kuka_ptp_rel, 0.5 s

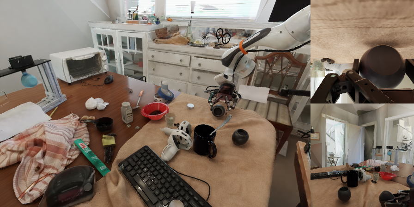R joints -61 55 20 -88 23 95 -145, 472 -238 31, 0 87 -49, -100 1 1, 73. Camera 382 544 503, 45 -73 -51, -85 -52 0

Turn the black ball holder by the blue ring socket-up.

PTP_REL {A1 0.05, A2 0.14, A3 0.03, A4 0.27, A5 0.00, A6 -0.32, A7 0.28}
GRIP(87.5)
